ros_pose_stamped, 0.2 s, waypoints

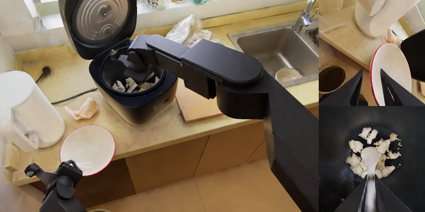R 642 -5 148, 15 5 -99, 77 -63 8, 16. L 428 286 54, 78 0 -63, 43 -74 53, 41. Camera 113 71 773, 54 -15 -83, -27 -96 0
right_pose: {position: {x: 0.6416, y: -0.0046, z: 0.1484}, orientation: {x: 0.901, y: 0.427, z: 0.078, w: 0.009}}
right_gripper: {position: 0.0156}
left_pose: {position: {x: 0.4280, y: 0.2858, z: 0.0543}, orientation: {x: 0.841, y: 0.327, z: 0.401, w: 0.156}}
left_gripper: {position: 0.0405}

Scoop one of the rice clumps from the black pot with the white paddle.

right_pose: {position: {x: 0.6441, y: -0.0029, z: 0.1466}, orientation: {x: 0.899, y: 0.430, z: 0.087, w: -0.001}}
right_gripper: {position: 0.0000}
left_pose: {position: {x: 0.4272, y: 0.2860, z: 0.0547}, orientation: {x: 0.842, y: 0.324, z: 0.402, w: 0.155}}
left_gripper: {position: 0.0397}
